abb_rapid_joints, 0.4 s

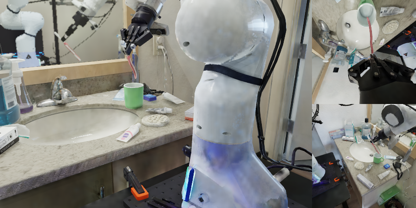R joints 18 25 -51 -102 42 80 -155, 498 -98 223, -21 65 -73, -94 -33 -3, 6. Camera -298 391 327, 75 -58 -30, -61 -79 0
MoveAbsJ [17.9,24.6,-51.3,-102.2,42.1,79.6,-155.1], vmax, fine, tool0;
g_MoveTo 5.9;

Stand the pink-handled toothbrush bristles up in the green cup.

MoveAbsJ [9.0,32.2,-47.6,-93.0,50.9,69.7,-150.5], vmax, fine, tool0;
g_MoveTo 0.0;
